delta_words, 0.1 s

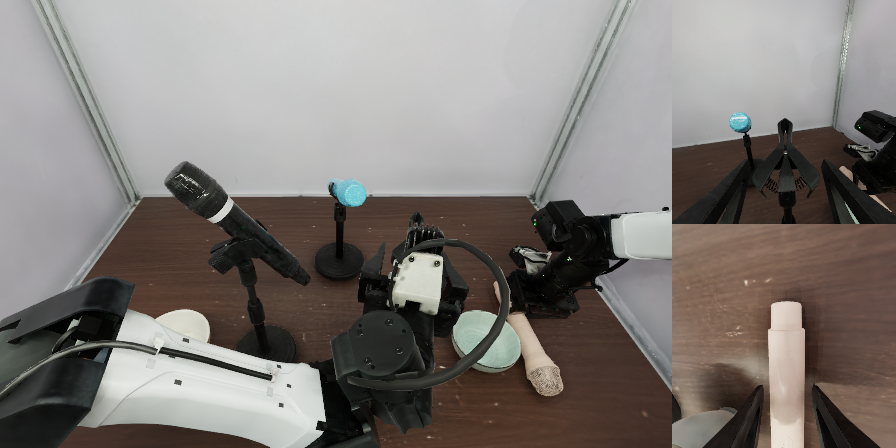R 345 551 412, -16 97 20, 98 17 -3, 49. L 100 323 327, 21 -11 97, 98 4 -20, 74. Camera 581, 0 63 77, 100 0 0

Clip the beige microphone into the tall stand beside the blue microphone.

R left 1 down 8 near 3 tipnear 1 close 6 L right 1 up 1 tipaway 0 open 1
